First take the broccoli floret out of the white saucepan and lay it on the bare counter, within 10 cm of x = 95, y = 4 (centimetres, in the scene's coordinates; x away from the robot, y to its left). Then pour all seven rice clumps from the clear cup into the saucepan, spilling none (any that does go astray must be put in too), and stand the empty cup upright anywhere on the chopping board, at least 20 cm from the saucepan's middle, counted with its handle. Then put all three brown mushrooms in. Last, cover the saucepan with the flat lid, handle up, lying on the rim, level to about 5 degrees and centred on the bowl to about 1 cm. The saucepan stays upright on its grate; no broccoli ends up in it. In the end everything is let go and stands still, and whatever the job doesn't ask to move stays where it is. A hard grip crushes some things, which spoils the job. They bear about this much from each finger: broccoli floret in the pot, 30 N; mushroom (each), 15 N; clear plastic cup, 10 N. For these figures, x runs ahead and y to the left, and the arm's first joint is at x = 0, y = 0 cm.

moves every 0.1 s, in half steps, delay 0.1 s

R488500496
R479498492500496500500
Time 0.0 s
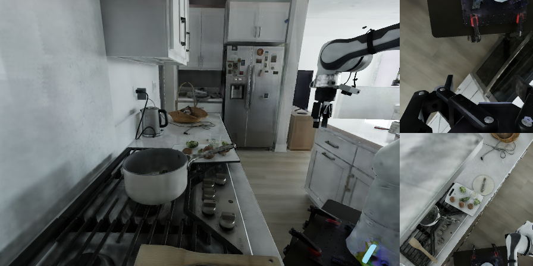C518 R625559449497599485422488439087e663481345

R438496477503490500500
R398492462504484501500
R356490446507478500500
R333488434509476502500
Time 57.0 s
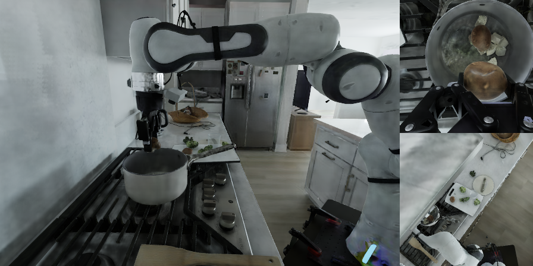C518 R457564389500600501491501400056e576502371

R466636505497506500500
R477620508496504502500
R488608503495504504500
R492578501495504504500
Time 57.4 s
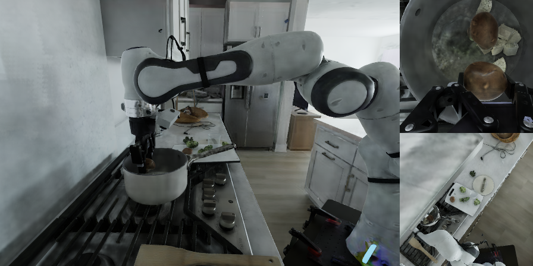C518 R453580390501600502489502401056e571508370

R496556499493504502500
R497536498493502502500
R495526496493502502500
R494524495493502502512
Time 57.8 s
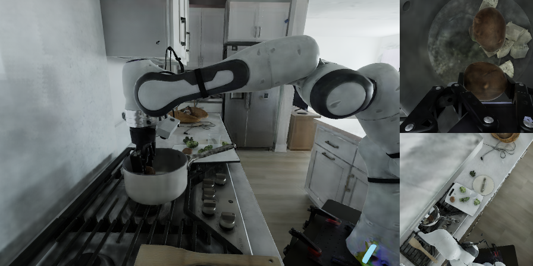C518 R453584390501600502489502401056e571508370

R495524496493502502512
R495524496493502502510
R495522496495502504500
R497522498495502504500
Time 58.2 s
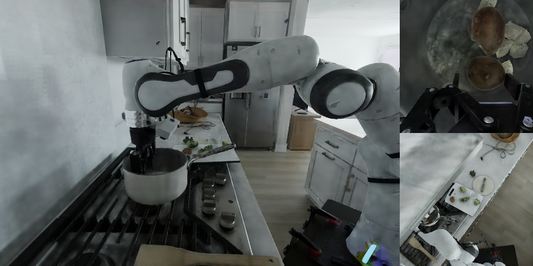C518 R453585390500600501489501401069e571508370

R498516499
R501510498
R503502500
R503496500
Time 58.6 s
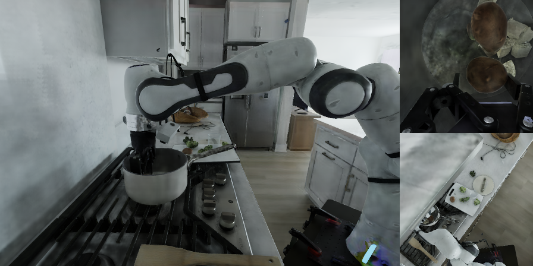C518 R452588390499600499488499401068e571508371

R503494500
R503494500
R503494500
R503494500
R503496500
hold
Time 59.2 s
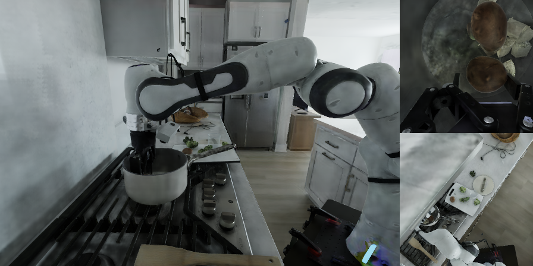C518 R452587390499600499488499401068e571508371

hold
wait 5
R500492500
R500486500
R500450500
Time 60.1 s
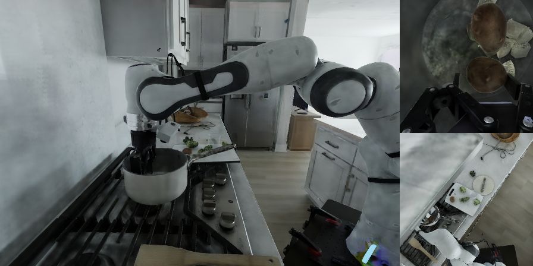C518 R453587390499600499488499401068e572507371

R502418501
R517382515500496497510
R529358531502490497510
R558370570502478497509
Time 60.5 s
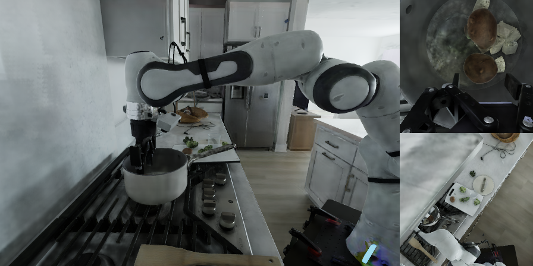C518 R454574389498600498489498401078e574504372

R584390602505468496500
R596428633504458495500
R607460648504452495500
R601488659502446494500
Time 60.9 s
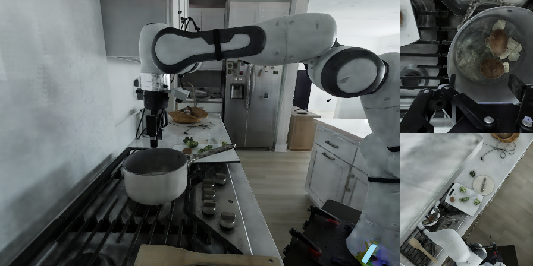C518 R464558406498600499507499400078e581497376

R594506666502442494500
R579522663502442497500
R568534657504444498500
R553562634504454501500
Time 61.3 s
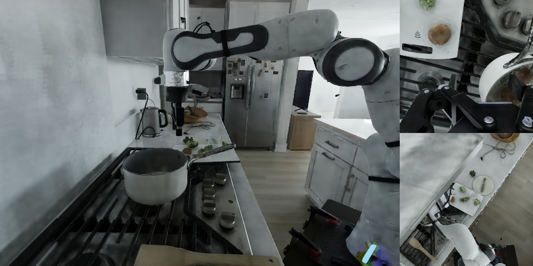C518 R478560430500600498533498406078e587493383

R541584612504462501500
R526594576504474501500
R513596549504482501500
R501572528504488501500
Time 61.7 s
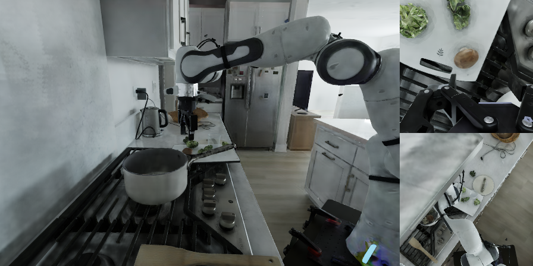C518 R484572443501600498546498411078e588493387

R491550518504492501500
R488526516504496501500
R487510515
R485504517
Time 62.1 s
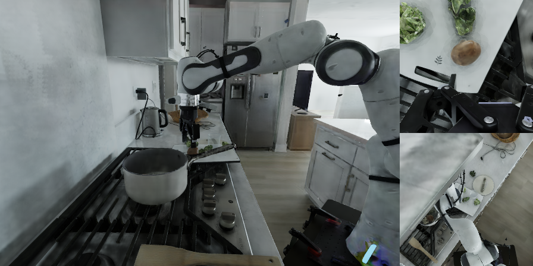C518 R485578444501600498548498412078e588493387

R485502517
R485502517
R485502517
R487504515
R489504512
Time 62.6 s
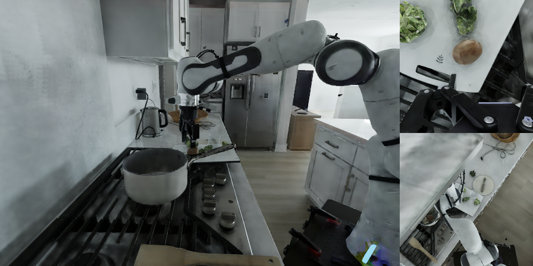C518 R484578444500600499548499413078e588493387

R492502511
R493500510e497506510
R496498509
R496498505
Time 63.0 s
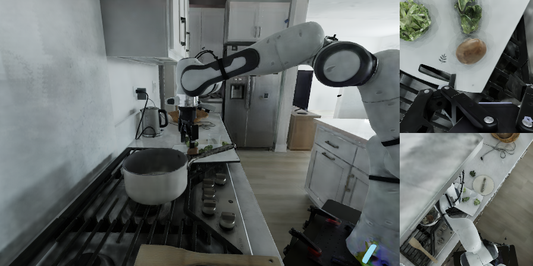C518 R483579445501600500550500413078e587494388

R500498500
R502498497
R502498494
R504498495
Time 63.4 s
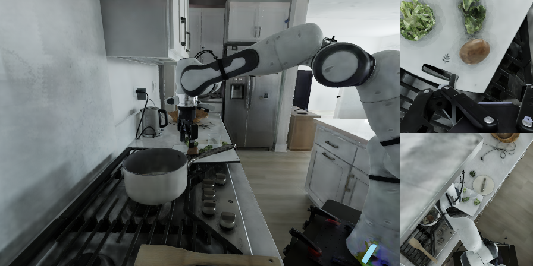C518 R483579446500600500550500413078e587494389

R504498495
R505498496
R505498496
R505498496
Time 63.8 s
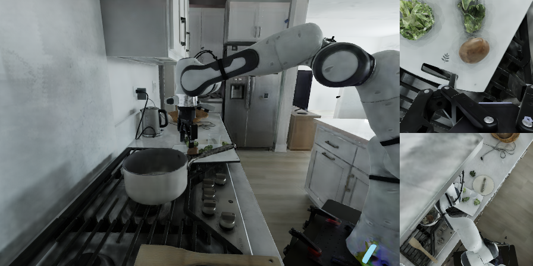C518 R483579446500600500549500413078e587494389

R505498496
R509498502498498499486
R512498507500496500486
R526504522500490500488
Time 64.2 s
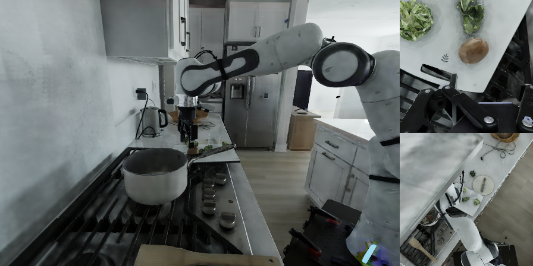C518 R483579446501600500549500413066e587494389

R541510535499482502500
R542532534497480500500
R540554527497482500500
R526566512498486503500
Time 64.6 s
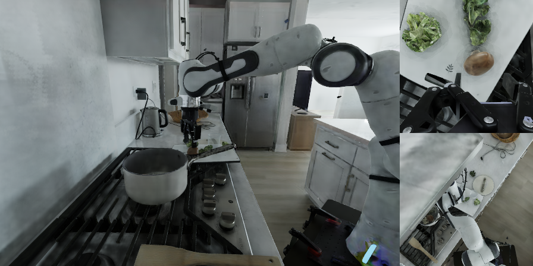C518 R488582452503600500553498415064e587495391

R512574501499490504500
R501560496501492506500
R498544496501494506500
R497524498501494506500
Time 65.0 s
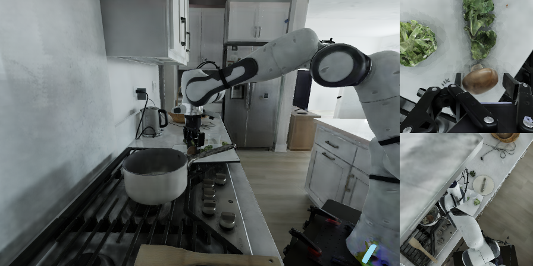C518 R490590452503600499555498416064e587495391

R497512500501494506500
R496506502500494507489
R496506502500494507489
R496506502501494506490
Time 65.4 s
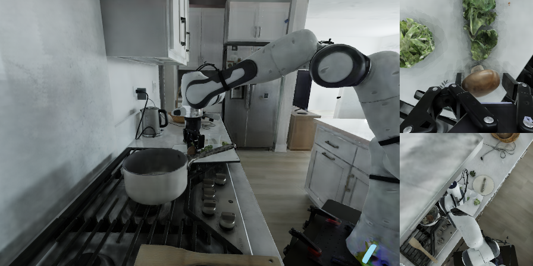C518 R490591452503600500555498417053e587495391

R498506499499496504500
R501506498
R502502497
R502498497
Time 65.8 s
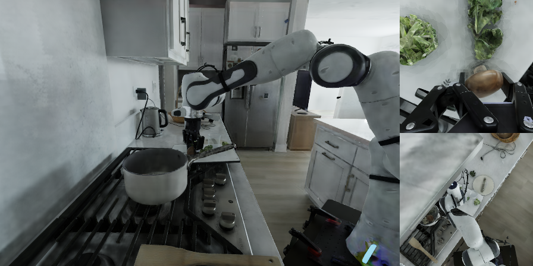C518 R489592452501600500557499418053e587495391

R504494498
R504480498
R504468498
R502440497
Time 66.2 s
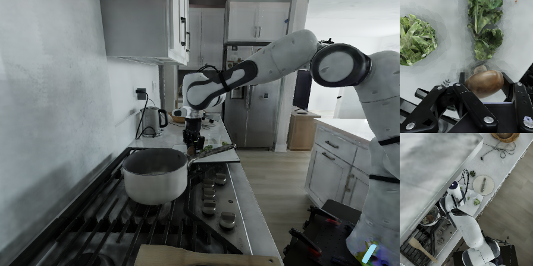C518 R489591452500600500557500418053e588494391

R502416497
R505392496
R504376498
R503394500
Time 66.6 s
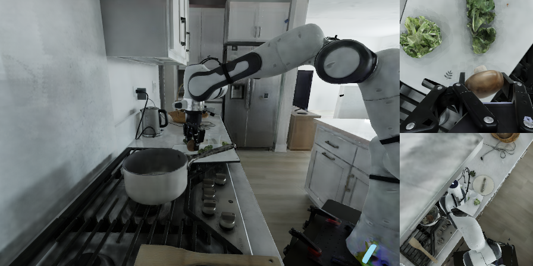C518 R489579452498600499557500418053e591492391

R503418502
R503454502502502494500
R502478504500502493500
R502490504502502491500
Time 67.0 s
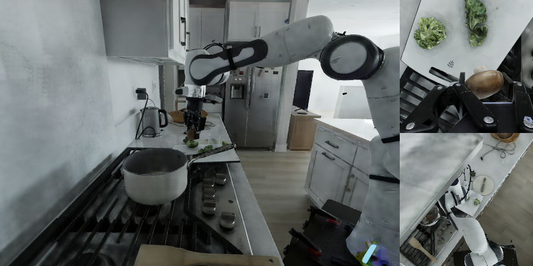C518 R489570451497600499557501418053e593490390

R502492504502502491500
R501492506500502493500
R501492506502502494500
R498492506502502494500
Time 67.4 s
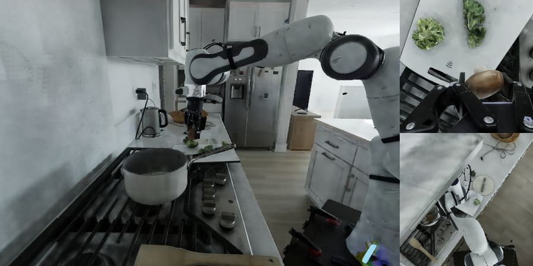C518 R490570451498600498557499418053e593490390

R495496506
R492498507
R494502505
R495502504
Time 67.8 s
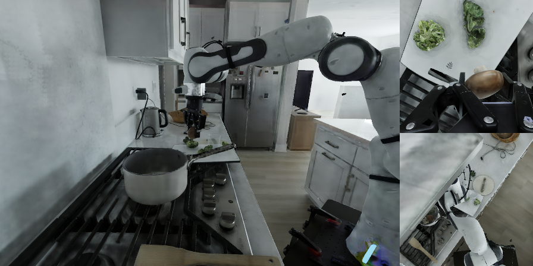C518 R489569452500600499557499418053e591491390

hold
hold
R504498498
R504498498
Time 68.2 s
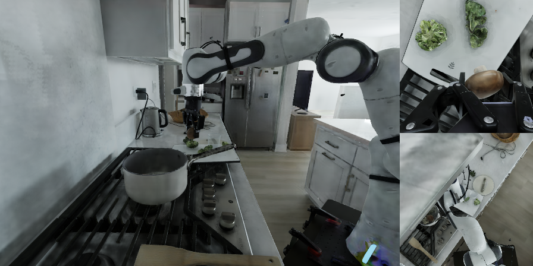C518 R489569452501600499557499418053e591492390

R504498498
R504498498
R504498498
R504498498
R504498498
R502490491500498500500
R499482487500496500500
R489452467500484500500
R478424449500476500500
R460420416500458503500
R446430391500446503500
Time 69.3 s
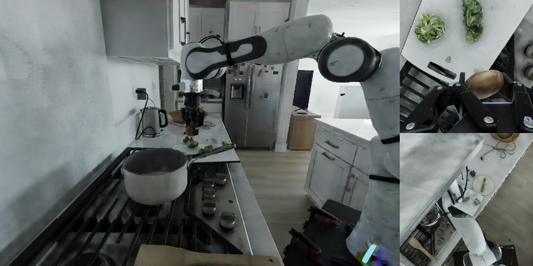C518 R487562446501600500563499422053e591491388

R434458364499432502500
R427482349500424500500
R422500346500420500500
R419510346500420500500
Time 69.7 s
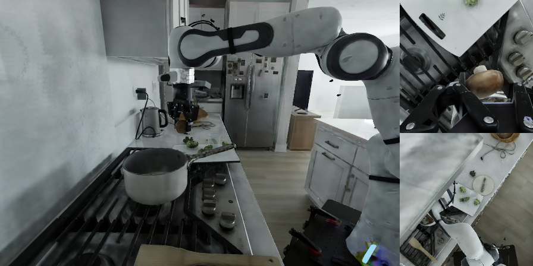C518 R477556423500600500585500447053e589491383

R424534367500434500500
R429556388500448500500
R443590426500466500500
R452612454499478502500
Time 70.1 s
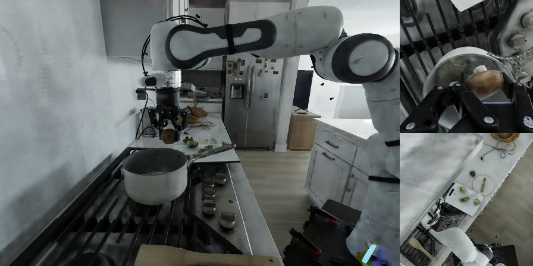C518 R469561402502600500596498472053e585494379

R462626484499488504500
R476632499499492504500
R485616504499494504500
R492598501498494503500
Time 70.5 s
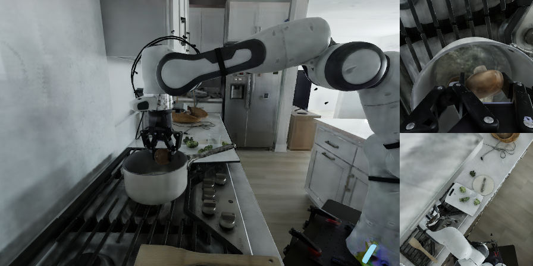C518 R465578400503600501597498475053e581497378

R493566502498494506500
R493540500498494506500
R493522500498494506500
R493510500498494506500
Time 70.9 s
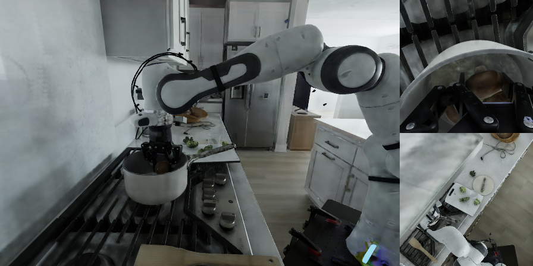C518 R465586400503600501597497475053e580499378

R493508500498494506512
R493508500498494506512
R493508500498494506510
R496508499498496503500
